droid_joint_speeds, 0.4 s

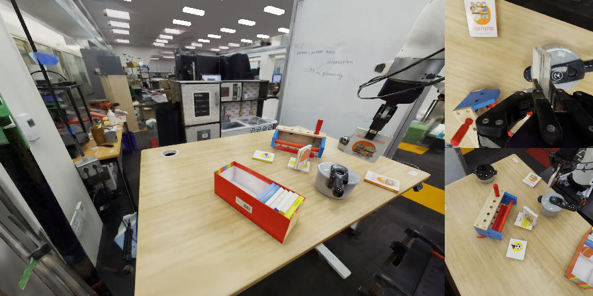R joints -1 -34 4 -150 -5 123 -9, 393 -3 231, 11 -11 -99, -20 97 -13, 13. Camera 241 647 406, 77 -46 -45, -50 -86 2

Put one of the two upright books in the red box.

[0.20, 0.14, 0.13, 0.11, -0.02, 0.10, -0.21, 1.00]
